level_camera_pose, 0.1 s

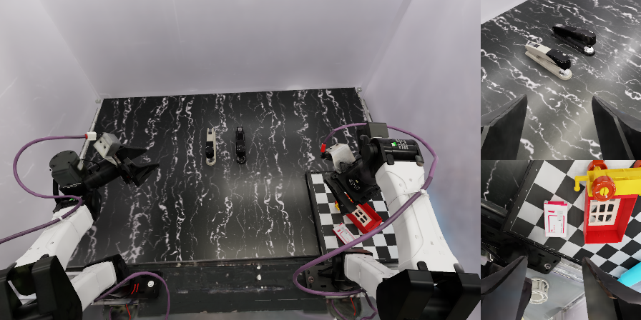R 273 667 293, -11 98 16, 85 1 53, 52. L -275 630 425, 73 8 67, 68 -2 -73, 64. Camera 835, -2 84 55, 100 2 0
R568667323489598516585501553052 L431658356573508567568498427064

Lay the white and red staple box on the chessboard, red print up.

done
